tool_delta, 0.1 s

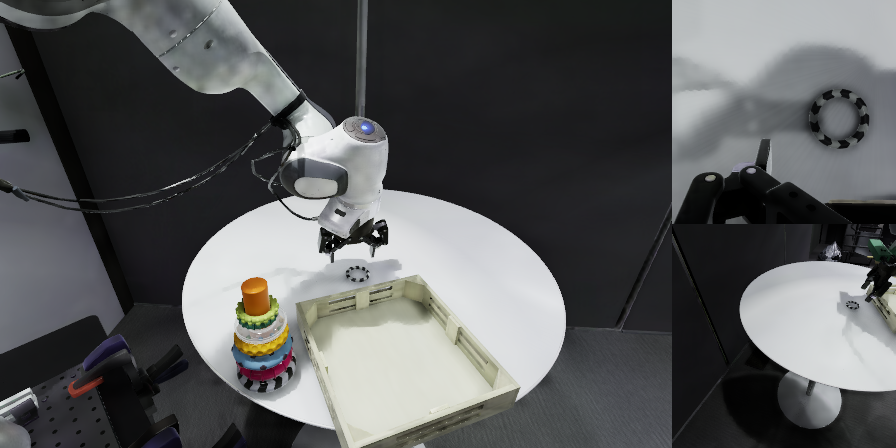R 34 464 662, -3 94 33, 98 -4 17, 88. Camera 536, 0 49 87, 100 0 0

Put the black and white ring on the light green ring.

R504516538504500503499
